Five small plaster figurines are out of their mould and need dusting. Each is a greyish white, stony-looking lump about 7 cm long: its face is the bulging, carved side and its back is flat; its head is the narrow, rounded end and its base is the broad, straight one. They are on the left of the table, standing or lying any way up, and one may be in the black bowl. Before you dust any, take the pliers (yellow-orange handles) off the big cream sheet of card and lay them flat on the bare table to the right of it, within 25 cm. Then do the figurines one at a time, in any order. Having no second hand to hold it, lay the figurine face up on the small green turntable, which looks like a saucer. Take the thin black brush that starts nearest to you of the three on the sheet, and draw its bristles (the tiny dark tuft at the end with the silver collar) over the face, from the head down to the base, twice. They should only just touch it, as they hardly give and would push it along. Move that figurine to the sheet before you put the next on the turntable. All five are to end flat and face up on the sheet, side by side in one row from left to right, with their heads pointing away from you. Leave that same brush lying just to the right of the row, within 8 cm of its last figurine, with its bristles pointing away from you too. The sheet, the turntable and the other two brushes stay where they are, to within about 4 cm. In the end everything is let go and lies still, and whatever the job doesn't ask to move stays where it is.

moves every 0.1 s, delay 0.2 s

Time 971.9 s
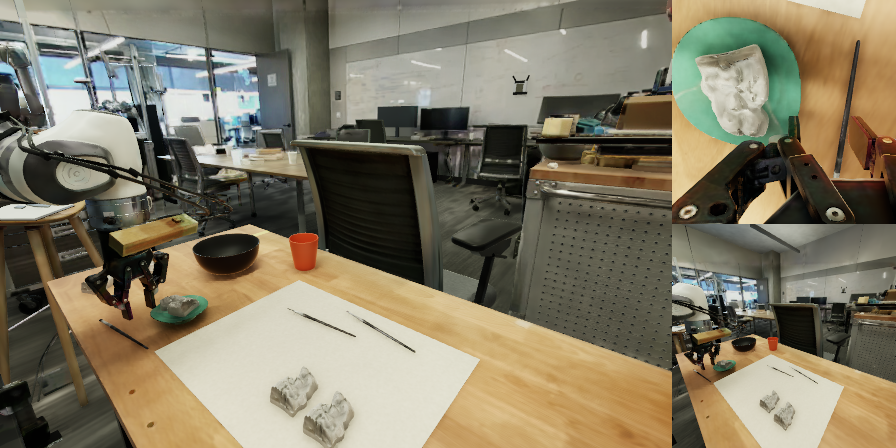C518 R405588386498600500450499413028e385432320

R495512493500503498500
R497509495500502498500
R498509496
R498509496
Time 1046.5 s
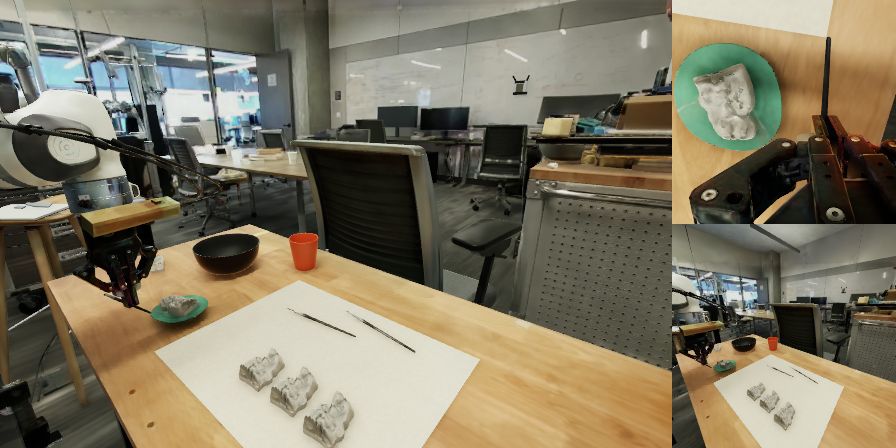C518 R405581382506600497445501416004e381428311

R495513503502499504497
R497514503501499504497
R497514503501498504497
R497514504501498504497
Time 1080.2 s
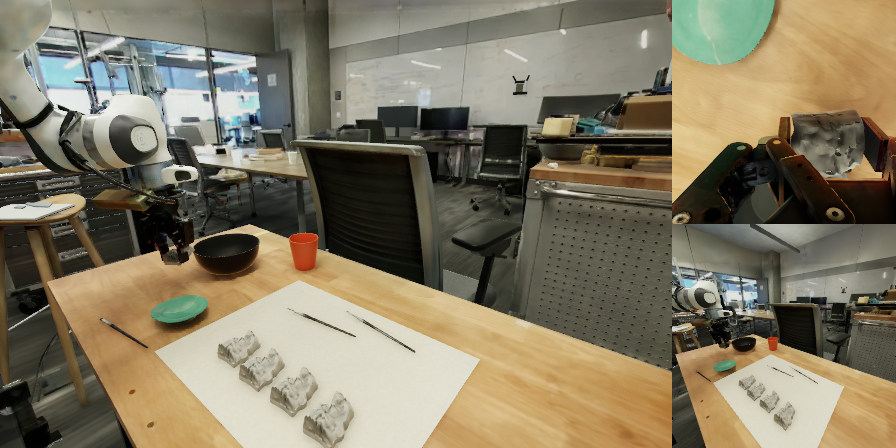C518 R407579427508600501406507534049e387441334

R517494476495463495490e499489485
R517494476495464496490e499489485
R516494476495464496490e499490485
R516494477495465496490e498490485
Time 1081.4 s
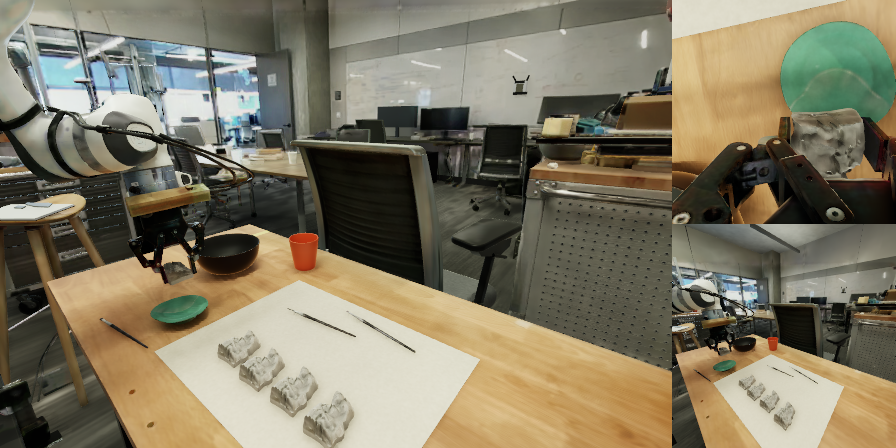C518 R419579406515599492425506434049e387436326

R510494487497477498490e498493488
R509494488498479498490e498494489
R508494490498481498490e498494489
R508494491499482498490e498494490
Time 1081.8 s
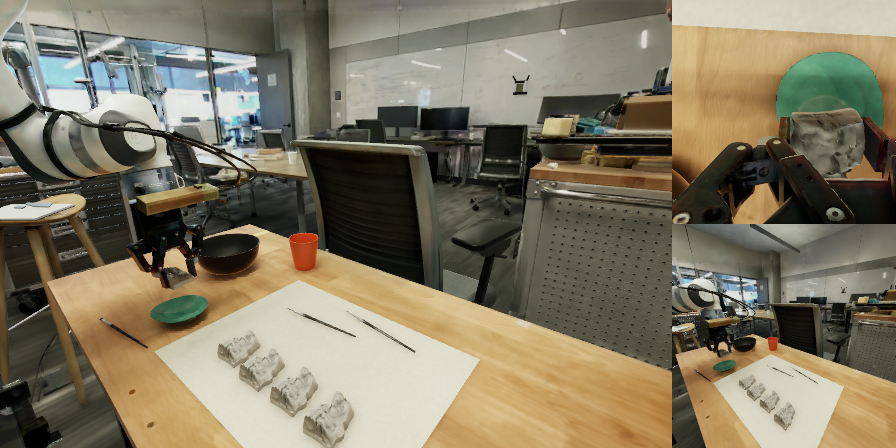C518 R421579401516598491442502419049e387435324

R507494493499484498490e498495490
R507494495500486498490e498495491
R506494497501489499490e498495492
R506494498501491499490e499496492
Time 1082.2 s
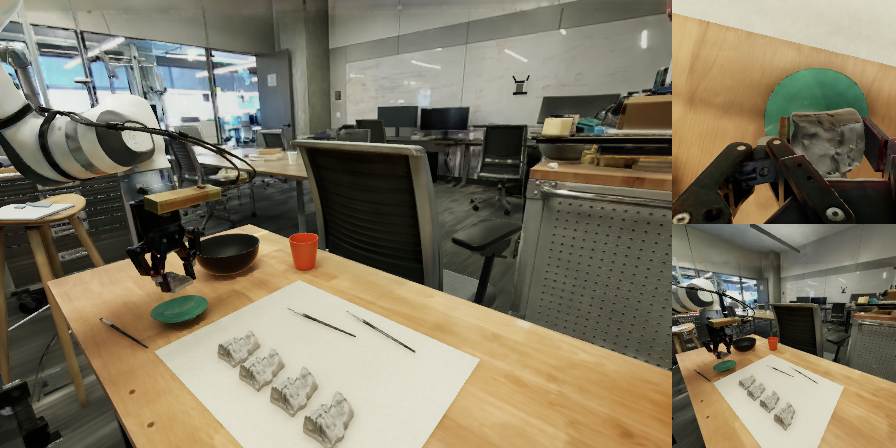C518 R422579398517598490455498411049e387434323

R505494500502493498490e499496493
R504494502502495498490e498497494
R503494503503497498490
R502494504503498498490
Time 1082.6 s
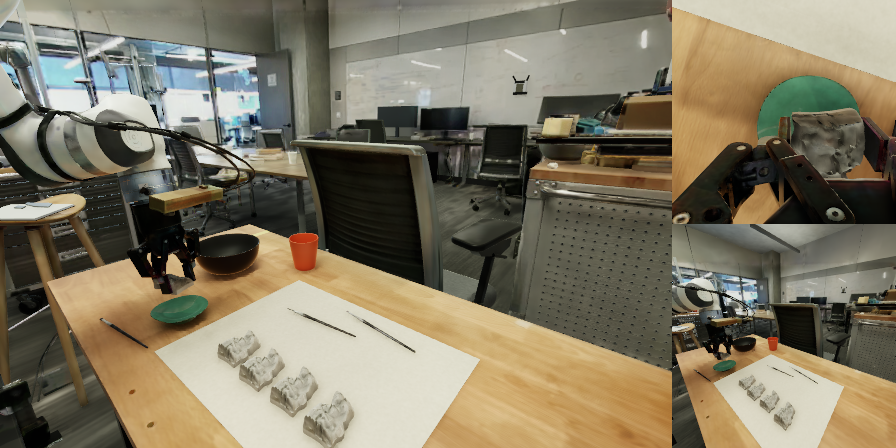C518 R423579396517598489460497408049e387434323

R502494504503498498490
R502495503502498498490
R502496501
R501498501
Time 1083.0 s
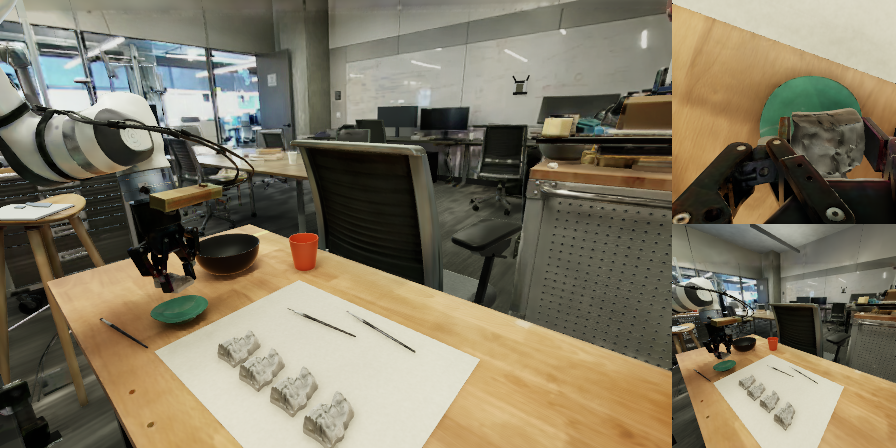C518 R423578397518598491462499407049e387434322

hold
hold
hold
hold
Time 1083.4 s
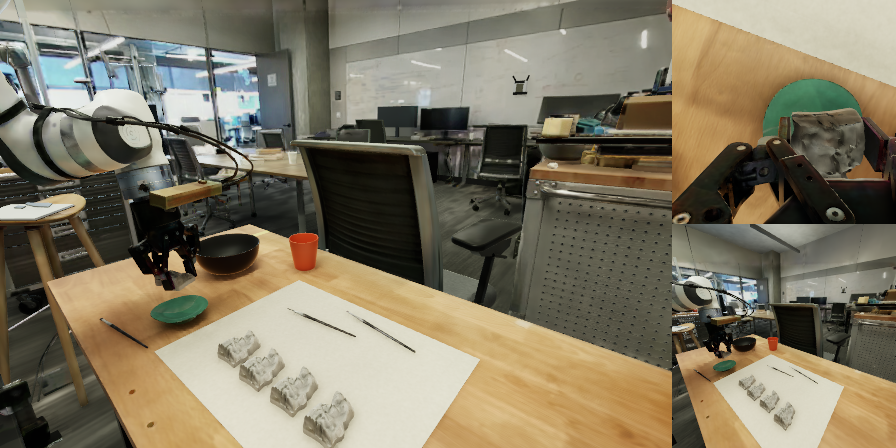C518 R424578397519598492463499407049e387433321

hold
hold
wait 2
R501512500501500500490
R502523500
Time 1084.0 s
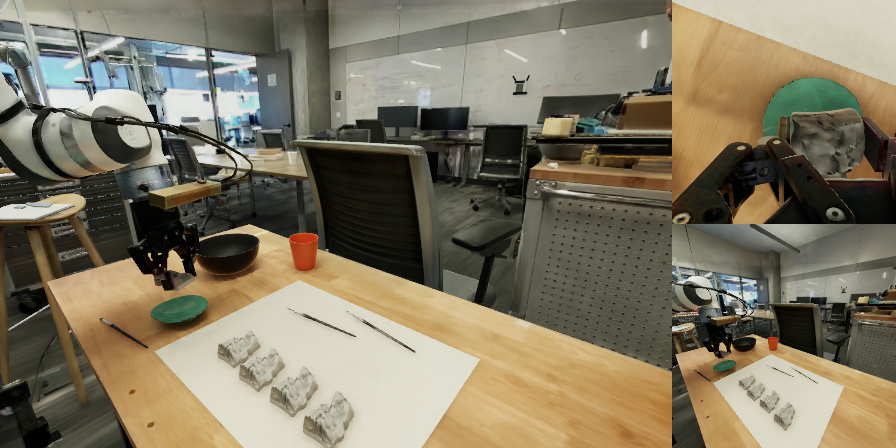C518 R424578397519598492463500407049e387433322

R501532500
R501537501
R500533502
R501527504
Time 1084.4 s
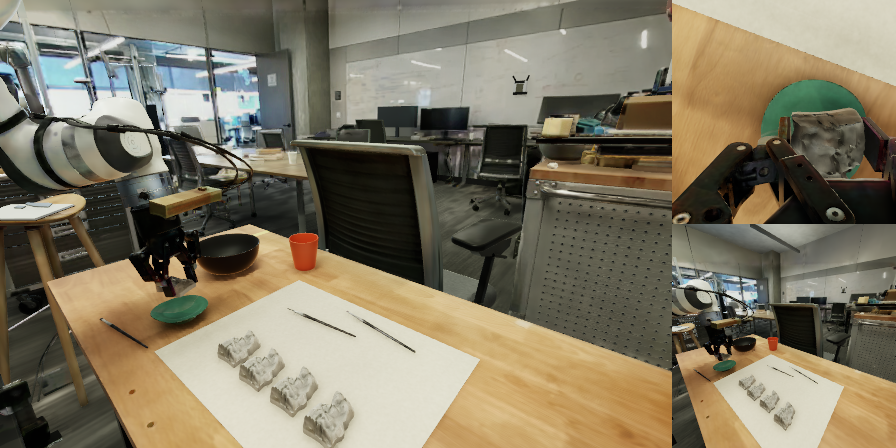C518 R424583396519598493463501407049e388435324

R501519505
R502513507
R503508507
R503506507
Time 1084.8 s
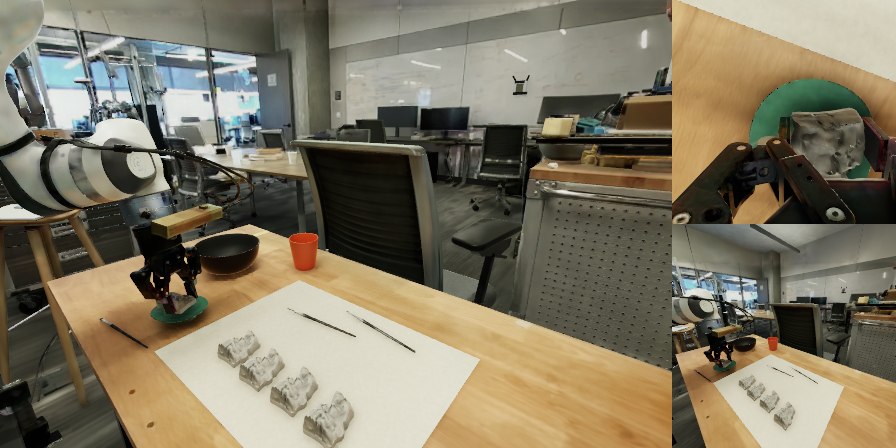C518 R423590396519598493463500407049e389438328

R503505506
R503504506
R503504506
R503504506
R502504505500500500519
R502504504500499500519
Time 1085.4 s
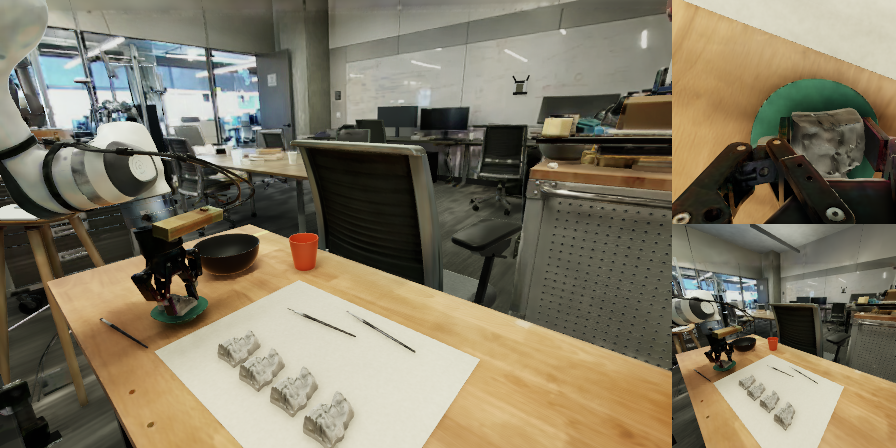C518 R423590396519598493463500407049e390439329

R501502502500500500519
R500501501500500500512
R497485501
R494470501
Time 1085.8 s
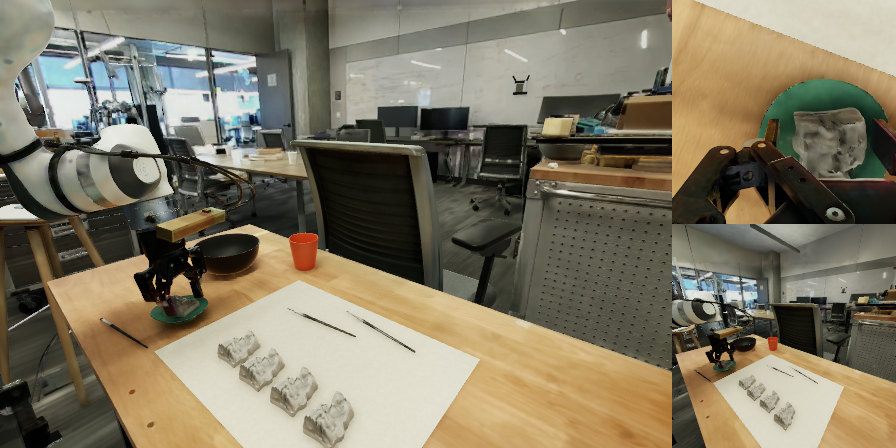C518 R424592398519598493463500407068e390439330

R492456500
R490445497
R482454486499502503500
R474466475500504506500
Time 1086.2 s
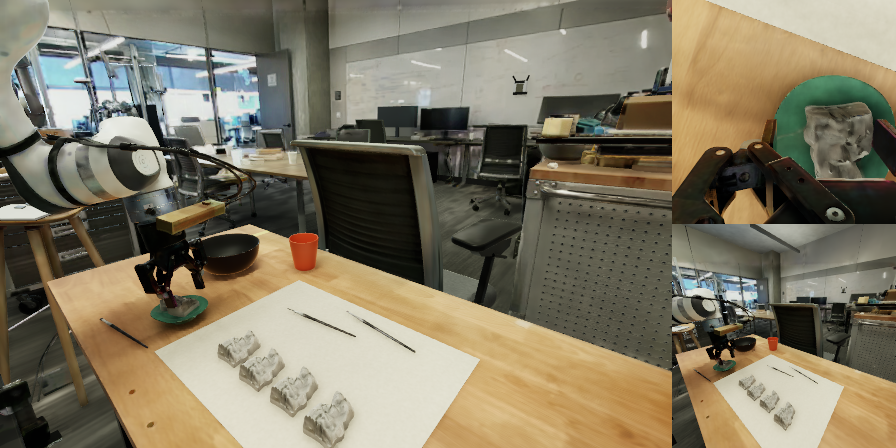C518 R424585401520598495462503407068e389437327

R467489464501505509500
R463506457501506511500
R462516457502507511460
R463519460504507511460
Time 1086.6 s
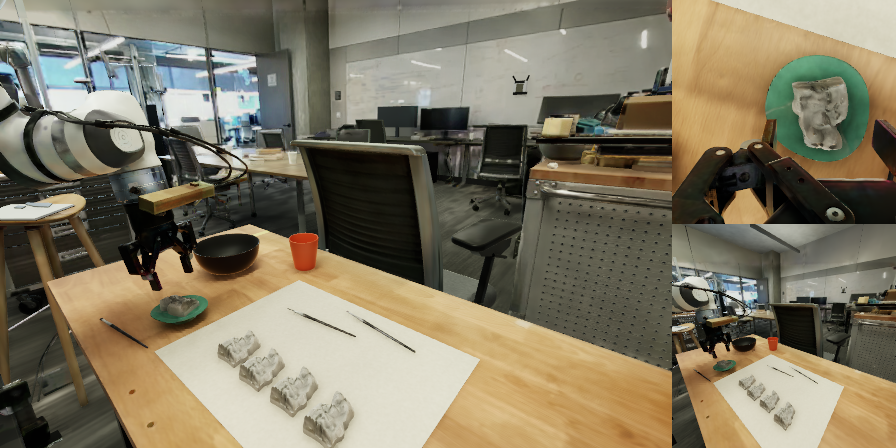C518 R417579397515599495456502410068e386433321

R466518463504506511460
R471515467504506509469
R476510472503504508479
R485510479502502505488
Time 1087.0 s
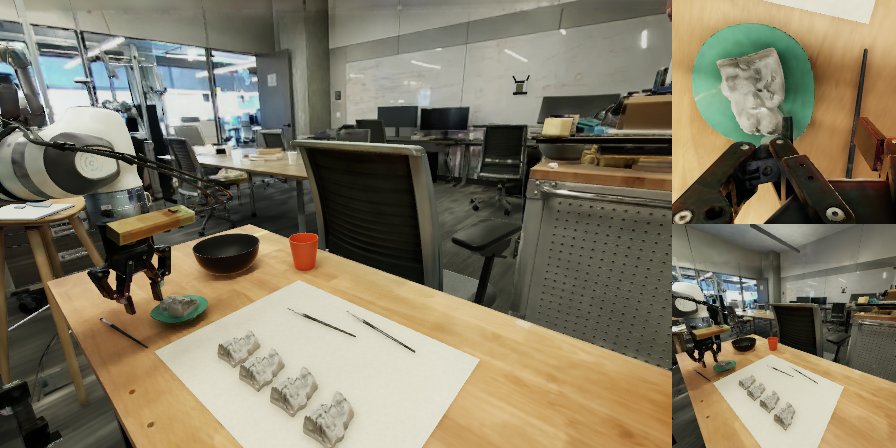C518 R406587388504600498448500414037e385432320

R492510486502500503500
R497511491
R498509493
R499509494
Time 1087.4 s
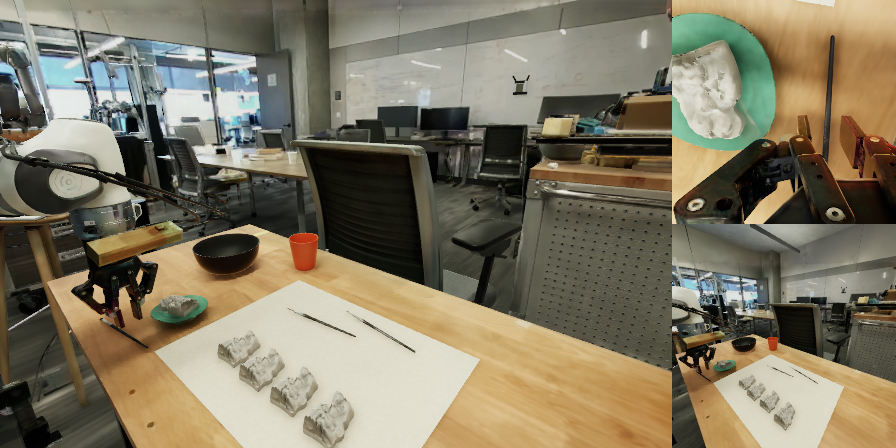C518 R402591384501600500446500416024e385433320

R499509495
R500508495
R501508496
R501507496
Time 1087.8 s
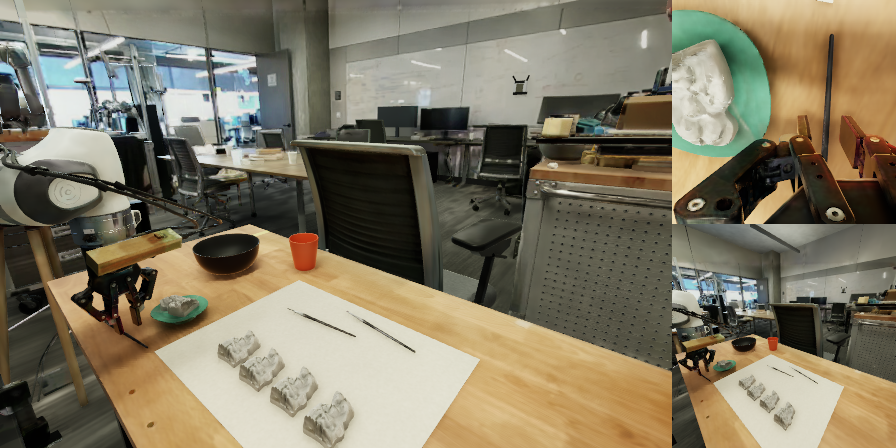C518 R402593384501600500446500416024e386434323

R502506496
R502504497
R502503497
R502502498
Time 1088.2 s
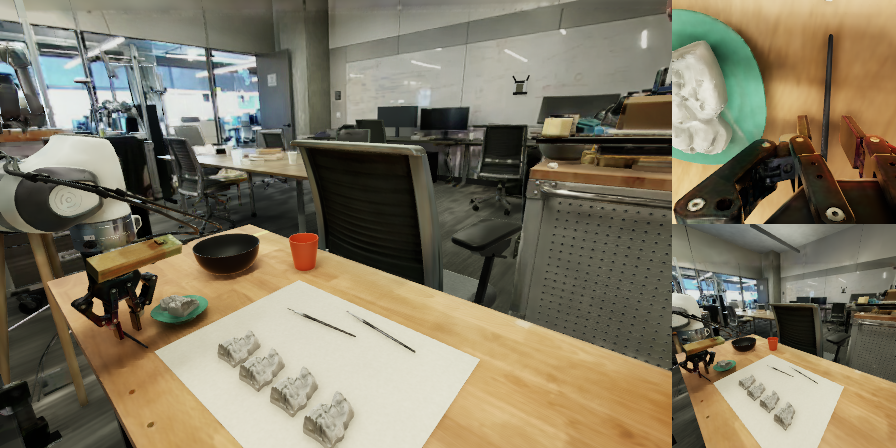C518 R402596383500600500446500416024e387435324

R502501498
R502500498
R502499499
R502499499
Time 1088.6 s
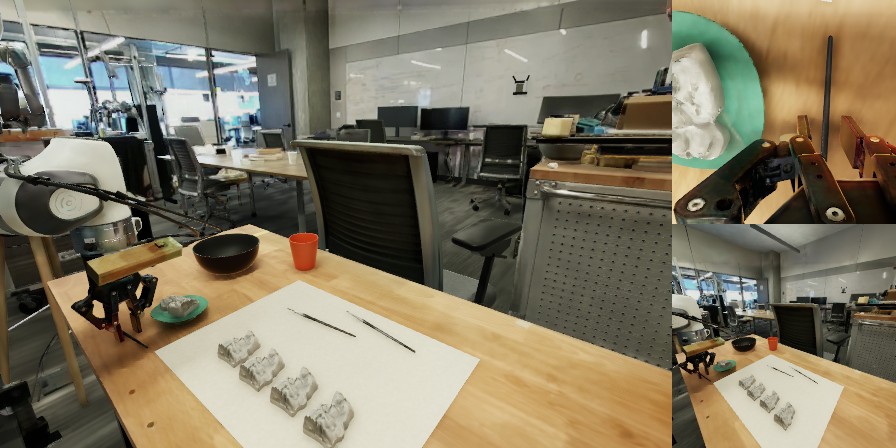C518 R402596383500600500446500416024e387435325

R502499499
R501499499
R501499499
hold
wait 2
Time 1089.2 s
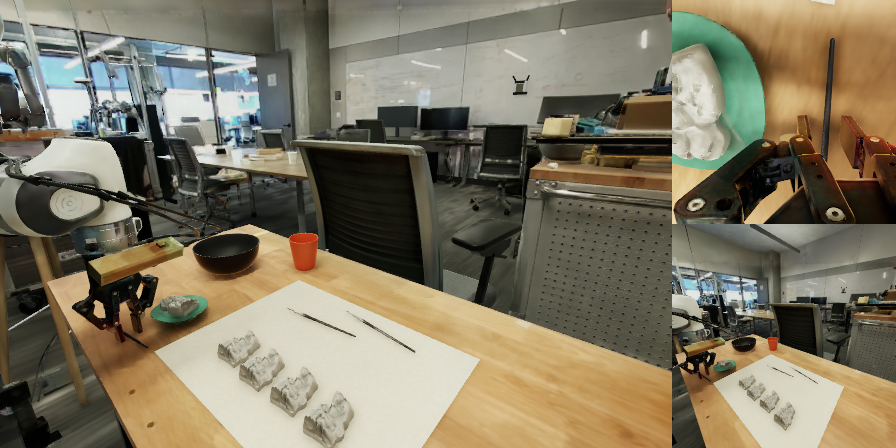C518 R402596383500600500447500415024e388435325

hold
hold
hold
R499499499500500500476
R499499499500500500476
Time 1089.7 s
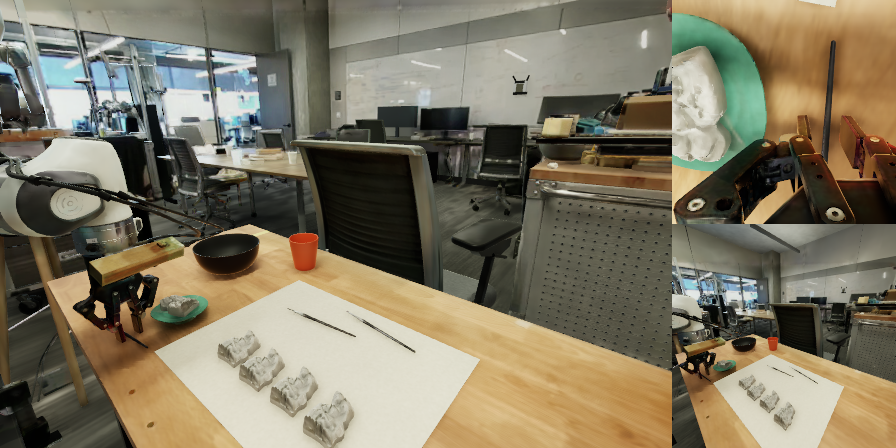C518 R402596383500600500447500415024e388435325

R499499499500500500479
R499499499500500500489
hold
hold
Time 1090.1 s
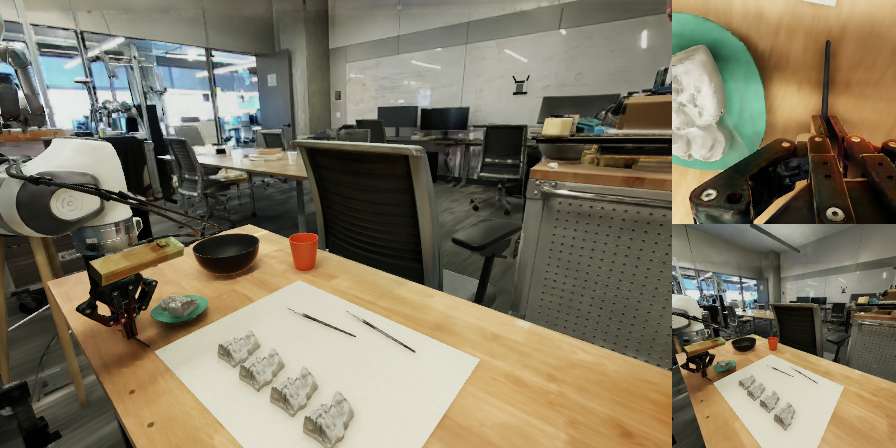C518 R402596383500600500447500415004e388435325

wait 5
R500484499
R500469500
R501456500
R502448498498500499497
R510447498495498493497
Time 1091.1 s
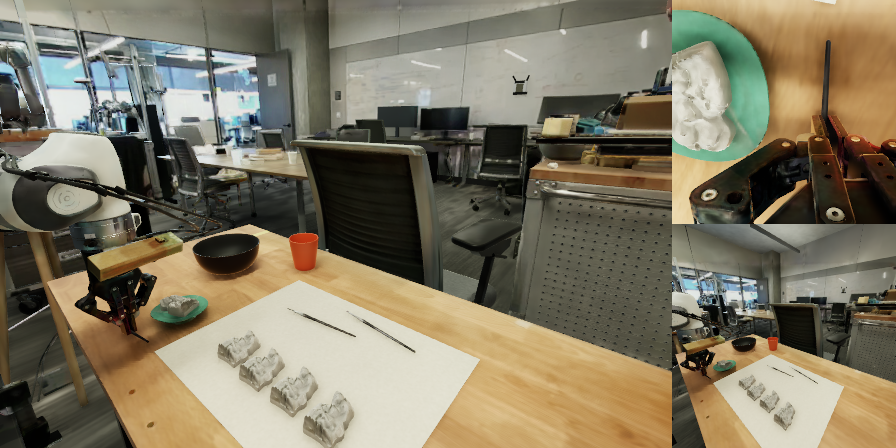C518 R402591384500600501447501415004e386433320

R516449499493497489497
R525455502491496483497
R531461507490497479497
R536465511489497476497
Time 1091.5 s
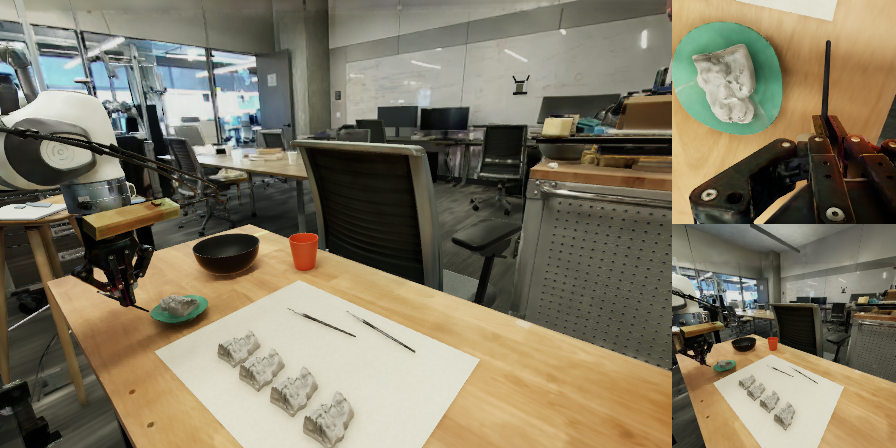C518 R406577384509600498451502413004e381428310

R537468514488497475497
R538469516488497475497
R538470518488497474497
R538471519487498474497
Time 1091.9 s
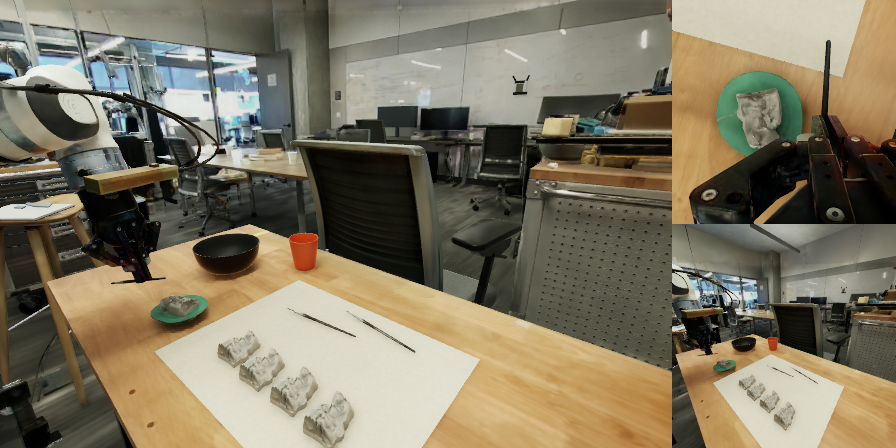C518 R416566385532594488457503410004e379427306

R538473520487498474497
R533491520488498478497
R528506520490499481497
R520514516493500486497
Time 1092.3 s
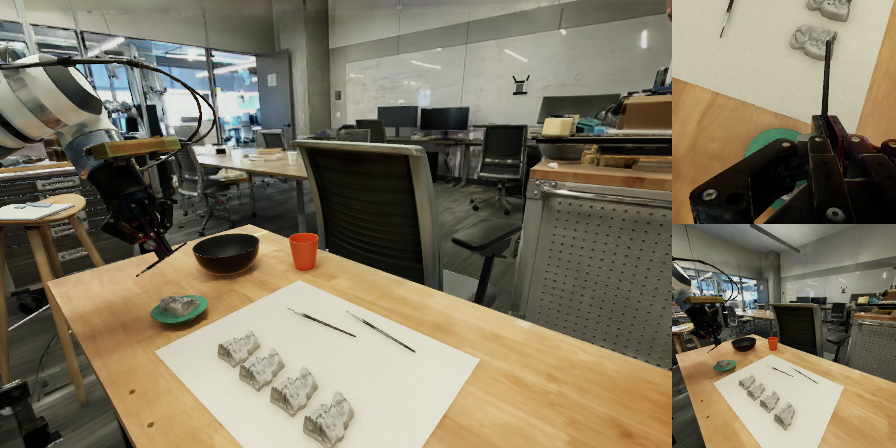C518 R427556388554582480463501407004e379428310

R513521514495502491497
R508521512498502494497
R506516510499502495497
R505514509500502496497
